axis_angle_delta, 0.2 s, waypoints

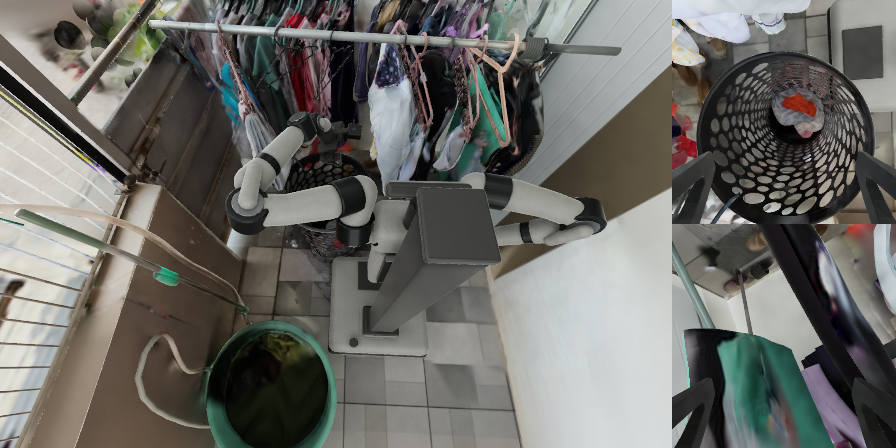R 242 -195 628, 78 -3 -62, 32 87 37, 89. L 307 196 867, 10 -39 -92, -99 7 -14, 89. Camera -343 175 1606, 45 3 -89, 3 -100 -2

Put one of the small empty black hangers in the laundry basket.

left position: 1.4 0.6 4.7; rotation: -0.56 -0.06 0.82 15.0; gripper: 8.9
